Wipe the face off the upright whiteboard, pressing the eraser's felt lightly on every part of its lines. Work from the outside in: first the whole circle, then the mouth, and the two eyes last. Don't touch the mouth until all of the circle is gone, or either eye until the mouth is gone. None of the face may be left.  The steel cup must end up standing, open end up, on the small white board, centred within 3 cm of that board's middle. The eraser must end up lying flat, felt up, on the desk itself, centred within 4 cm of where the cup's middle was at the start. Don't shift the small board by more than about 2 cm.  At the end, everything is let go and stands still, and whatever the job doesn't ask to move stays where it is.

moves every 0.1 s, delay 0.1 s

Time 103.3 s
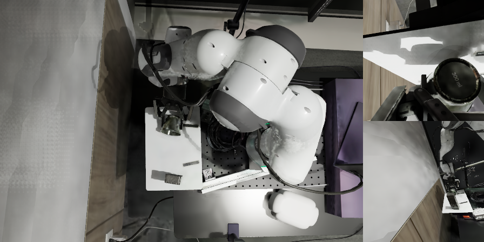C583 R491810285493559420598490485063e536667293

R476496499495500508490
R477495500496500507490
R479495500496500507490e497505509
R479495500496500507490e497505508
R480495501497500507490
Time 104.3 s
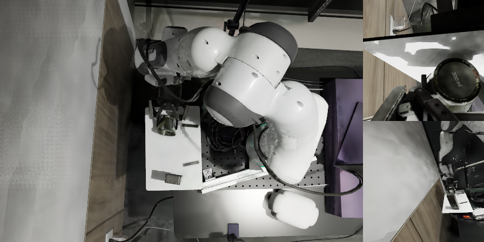C583 R486811285491556418599495486063e533670296

R498498498
hold
hold
hold
hold
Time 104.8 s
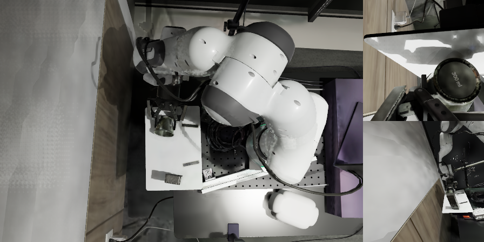C583 R485811284491554416599496486063e533671296

hold
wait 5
R501499500501501500526
R501499500501501500526
R501499500501501500526
R501499500501500500519
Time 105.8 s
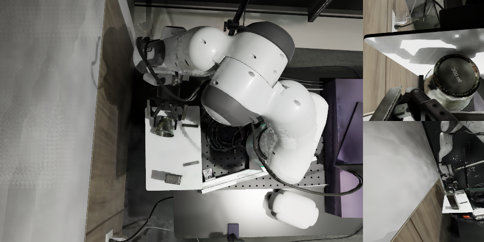C583 R485811284490554416599496486074e533670296

R501499500501500500510
hold
hold
R502500499
R502501499
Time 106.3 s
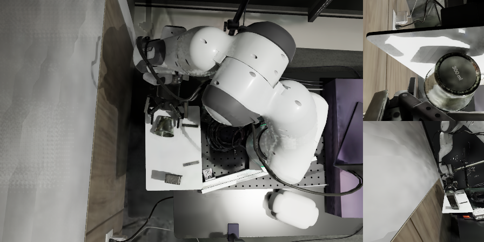C583 R485810285490554417599496486089e533670296

R502501500
R501502500
hold
R500500501505500499500
R500498501509500498500
R500494500516499497500
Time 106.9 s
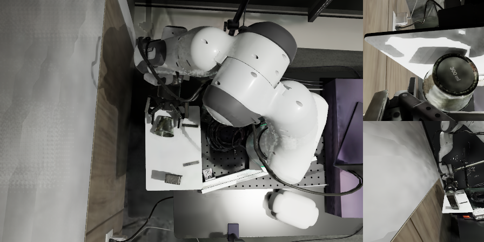C583 R485811285490556418599496485089e534669295

R501489499521499496500
R503485498526498495500
R505482498530497495500
R506481499532497495500
R506482499532498495500
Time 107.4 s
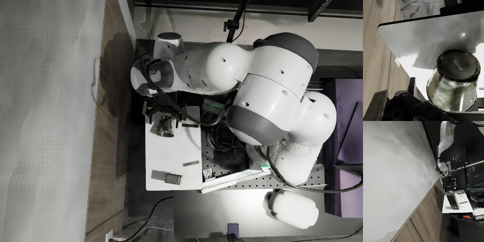C583 R484809286494578437599496485089e544661286

R505486499533498495500
R505489500533498495500
R504494500533498496500
R503497501533498496500
R502500501532499496500
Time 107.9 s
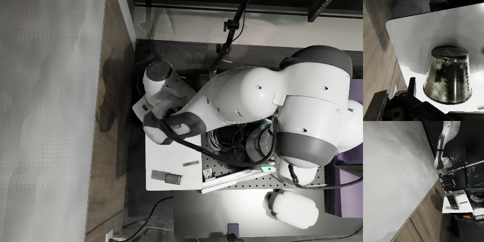C583 R485805286501597476599495486089e558655277

R501503502532499496500
R499506502532499496500
R498509503532499496500
R497512504532500496500
R497515506532500494500
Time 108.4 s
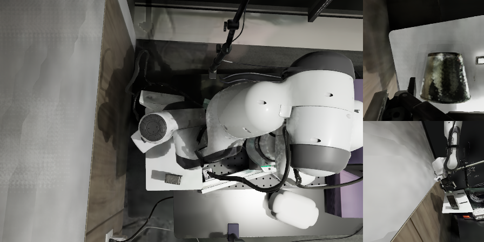C583 R487806286505598517599497487089e560654274

R493515508530500494500
R489514508528500495500
R486512508522500496500
R486511507517500496500
R487508508511500497500
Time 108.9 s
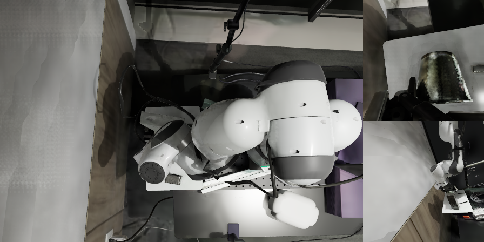C583 R489809286509589545599497486089e552656271

R488505508508499498500
R489503508506499499500
R490501507505499499500
R490501507505499499500
R491502505504499499500
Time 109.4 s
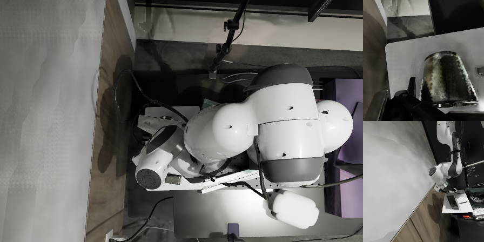C583 R488811287511585551599496485089e547658270

R494503502
R497503501
hold
hold
R501498501
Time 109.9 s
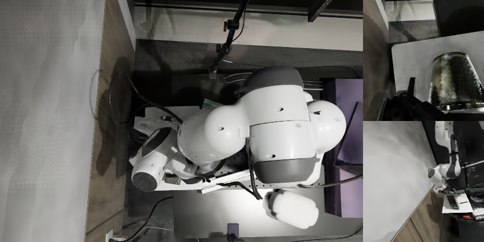C583 R485812288511584554599496486089e544660270

R502498501
R502498500
R502498500
R502498500
R502498500
R502498500
R502498500
R502498500499500500460
R502498500499500500460
R502499500499500500460
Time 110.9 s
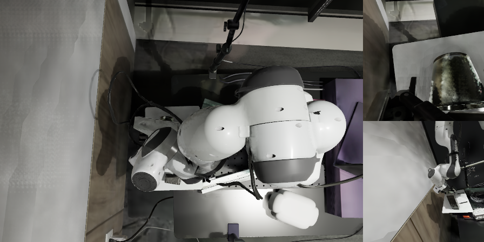C583 R485811288511584554599496486081e544660270

R502500500499500500460
R501500499499500500460
R500501499499500500460
R499501499499500500460
hold
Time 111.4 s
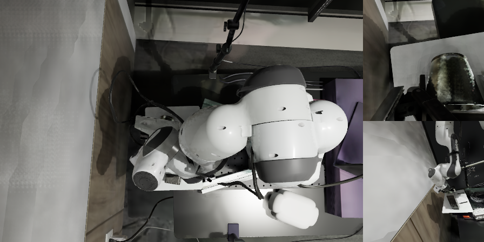C583 R486811288511584554599496486066e545659270

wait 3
R499495498
R500490498
R501483496495500501490
R503478495491501501490
R506477491483501502490
R508479488477501503490
R510483486471501505490
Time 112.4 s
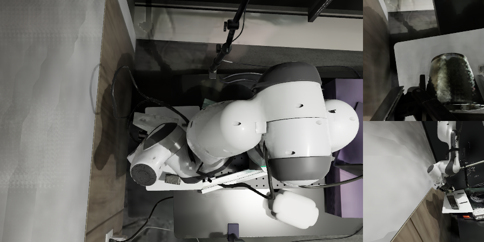C583 R485806286510589544599496486066e552657271

R511486486468501506490
R511490485467501506490
R511492484467501506490
R510495482467501506490
R508497479466501506490
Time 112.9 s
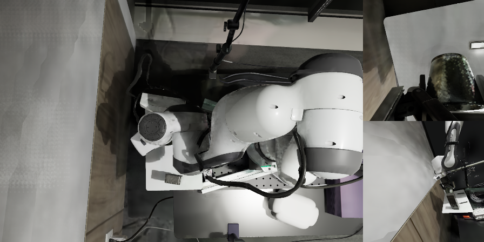C583 R488802281505600503599495485066e565653274

R507499477466500507490
R506500476466500506490
R507501475465500505490
R505502475465500505490
R500504478466500505490
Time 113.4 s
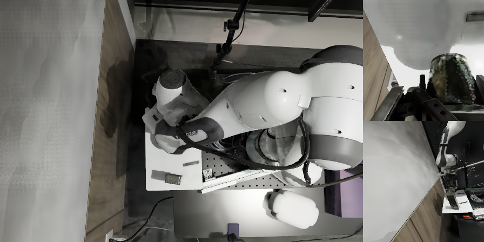C583 R492802274497592460599497485066e567653277

R496507481468500504490
R493512487475500503490
R492516493481500501490
R492519498488499500490
R491519499492499499490
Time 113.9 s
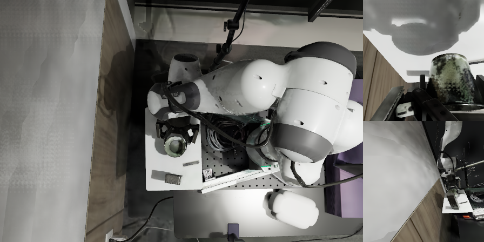C583 R495804267491573432599498485066e557655280

R491516500495500499490
R491513500496500499490
R491509500497500499490
R492507500
R492504500
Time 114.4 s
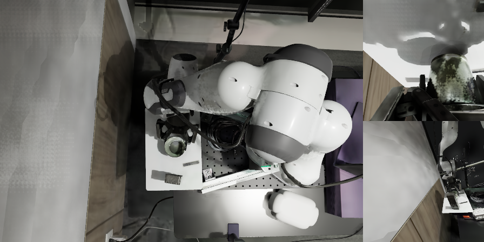C583 R494808267492571430599497486066e548658280

R492503499
R492502499497501500523
R492502499497501500523
R493502499497501500523
R495503500498500499516
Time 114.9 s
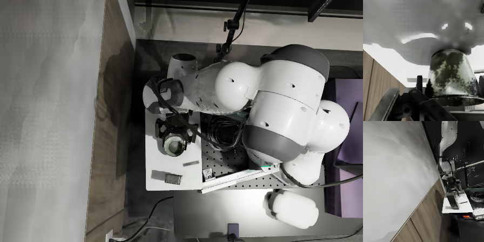C583 R494809267492570429599497486073e547659279

R497503501499500499506
R499503501
hold
hold
hold
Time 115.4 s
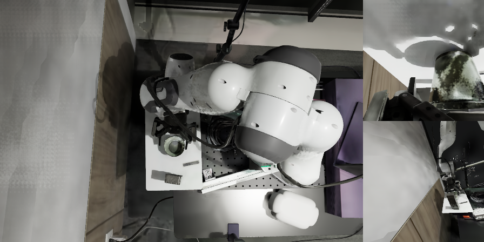C583 R492810267493569428599496486089e544660279

R500498500
R500498500
R500498499
R500492500
R500487501
R501478501
R502470501
R505465494
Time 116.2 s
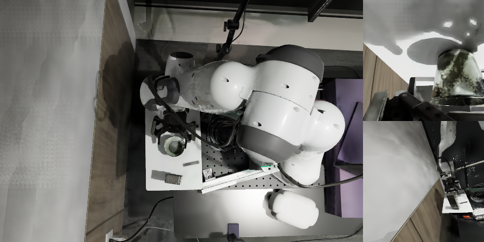C583 R491808268491569428599497485089e546659280

R507462487
R511464472
R513467461502499498500
R514474454503499498500
R514480454505499498500
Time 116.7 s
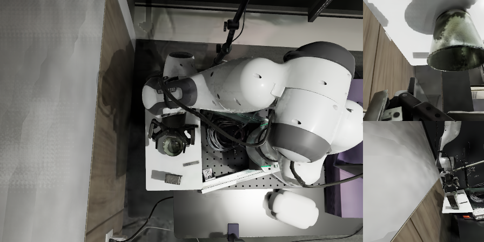C583 R490796261491567426599497485089e559655280

R513487464506500498500
R510491474505501499500
R507495486504502499500
R505498494503502500500
R504501498503502500500
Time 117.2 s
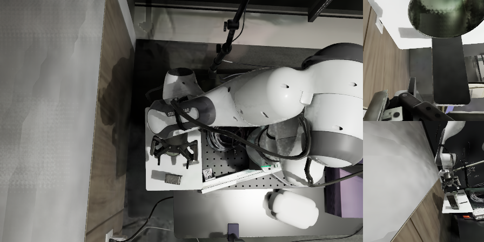C583 R493792250494569428599496488089e569653278

R504502499503502499500
R503502500503502499500
R503502500503502499500
R503501499503502500500
R502500498
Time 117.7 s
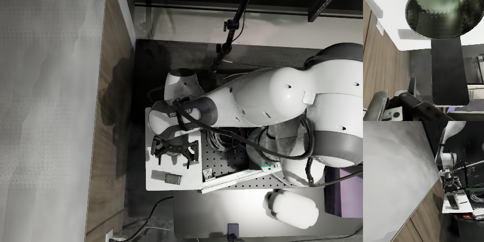C583 R494792250493570429599496486089e570653278

R501499498
R500498498
hold
hold
hold
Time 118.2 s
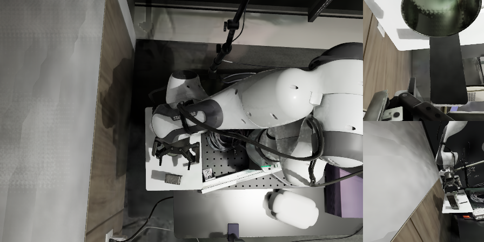C583 R494791249492571430599497485089e573653278

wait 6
R500505498
R500509494
R500515489
R501520485
R501524484
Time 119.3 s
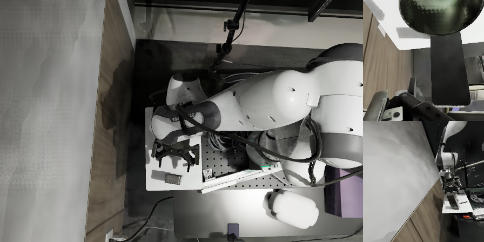C583 R494793247491570429599496484089e571653278

R501525484
R500523486
R499520489
R496514493
R494510496
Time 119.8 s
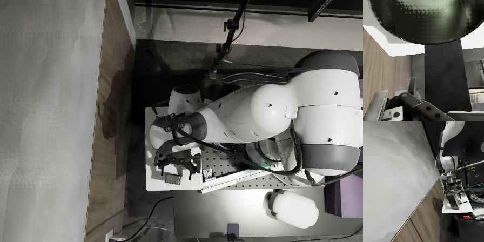C583 R496800241492571430599495484089e563654275

R493506499
R493503501
R494502501500498501460
R494501501500498501460
R495502501500498501460
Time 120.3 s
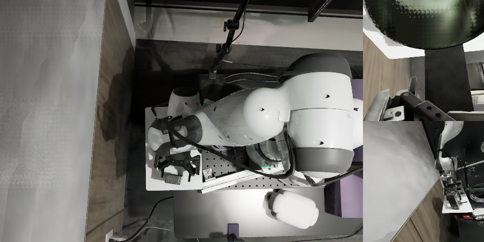C583 R495801240492571430599495484086e561654274

R497502501500498501460
R500501500500499500460
R501500499499499500460
R502500499499500500460
R502500499499500499460
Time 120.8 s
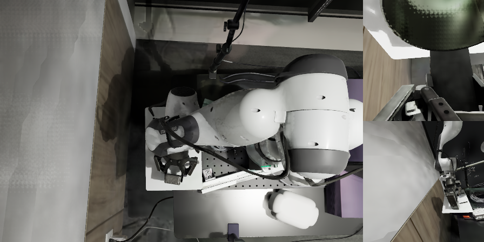C583 R493802240492571430599497486050e559655274

R502500499499500499460
R502500499
hold
hold
hold
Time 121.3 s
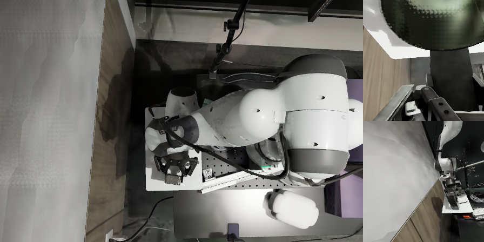C583 R494802240493571430599496486050e559655274

R501493501
R501487501
R501472504
R501457506
R499444513503504501490
R499435518505507501490
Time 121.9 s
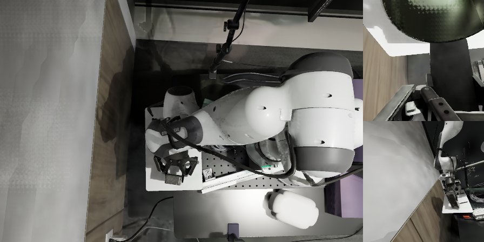C583 R494798241496571430599494487050e564654274

R501441528511514500490
R504451536516520499490
R505465544522525497490
R506476550525529496490
R506484554527531493490
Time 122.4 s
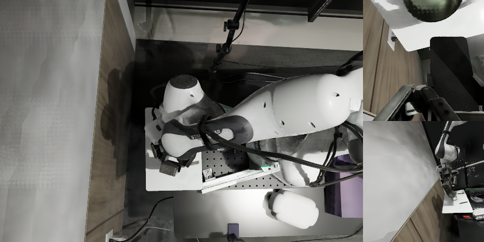C583 R492783252489582443595491469050e589654276

R505489556528532492490
R505492558528533489490
R505495559527533488490
R506498560525533485490
R507499560523532484490
